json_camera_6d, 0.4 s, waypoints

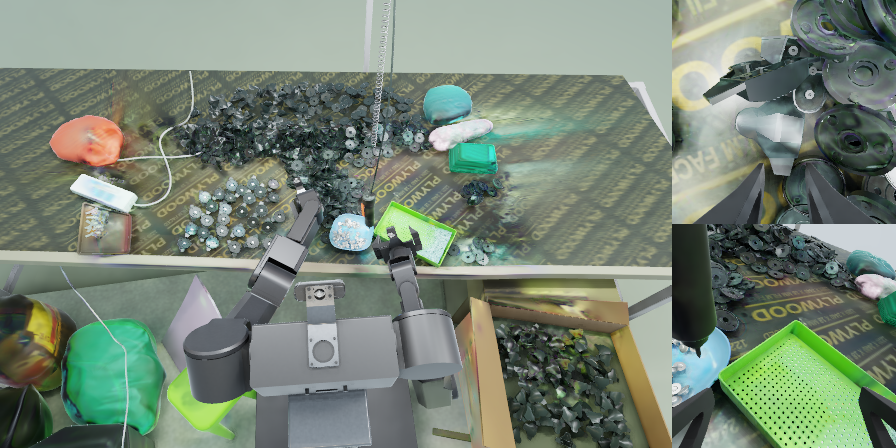R 187 31 1330, -4 -63 77, 94 -28 -18, 99. L -105 -38 1467, -9 22 97, 93 -33 16, 27. Camera 1278, -2 -49 -87
{"right": {"position": [0.187, 0.031, 1.330], "rotation": [-0.334, -0.722, -0.606, 0.942, -0.284, -0.180], "gripper": 0.099}, "left": {"position": [-0.105, -0.038, 1.467], "rotation": [-0.360, -0.917, 0.174, 0.929, -0.335, 0.158], "gripper": 0.027}}

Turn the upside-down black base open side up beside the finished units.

{"right": {"position": [0.188, 0.033, 1.332], "rotation": [-0.334, -0.722, -0.606, 0.942, -0.284, -0.180], "gripper": 0.099}, "left": {"position": [-0.106, -0.036, 1.468], "rotation": [-0.357, -0.918, 0.171, 0.929, -0.330, 0.170], "gripper": 0.026}}
